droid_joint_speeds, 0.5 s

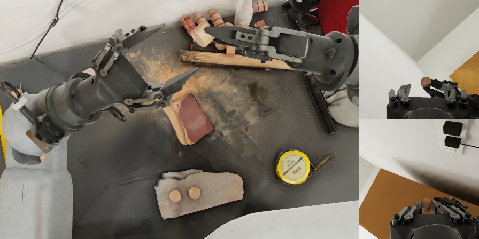R joints 20 12 -81 119 135 -14 -57, 348 -32 515, 14 91 40, 39 32 -86, 23. L joints 66 -78 -26 -112 -31 -38 62, 338 9 491, 8 -75 65, -69 -52 -50, 69. Camera 111 31 1076, 23 -3 -97, -12 -99 0

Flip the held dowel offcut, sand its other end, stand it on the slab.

[0.00, 0.00, 0.00, 0.00, 0.00, 0.00, 0.00, 0.89, -0.05, -0.04, 0.10, -0.08, 0.17, 0.09, -0.17, 0.46]
